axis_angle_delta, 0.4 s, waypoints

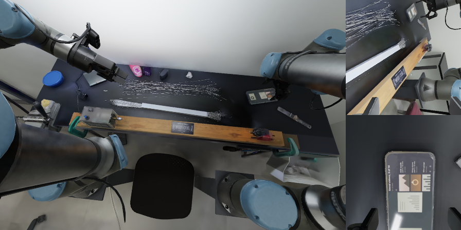R 478 -481 50, 0 0 -100, -97 -26 0, 87. L 345 162 231, -15 -87 -47, -28 -42 86, 87. Camera 49 -38 671, 38 3 -93, 10 -99 1

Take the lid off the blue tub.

right position: 0.1 0.0 1.5; rotation: -0.30 -0.87 0.39 0.1; gripper: 8.8
left position: 0.0 0.0 0.0; rotation: 0.96 0.12 0.27 0.1; gripper: 8.8
